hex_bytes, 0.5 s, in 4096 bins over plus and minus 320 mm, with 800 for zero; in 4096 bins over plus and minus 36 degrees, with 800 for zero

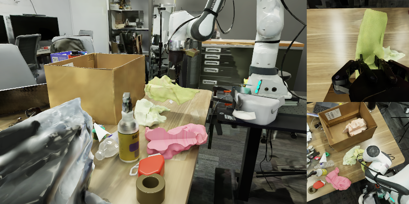R 111 299 1079, -1 100 -2, -35 -2 -94, 32. Camera 456, 0 35 94, 100 0 0

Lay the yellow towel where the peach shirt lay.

7E57B87CB7FE7F67CEFEA
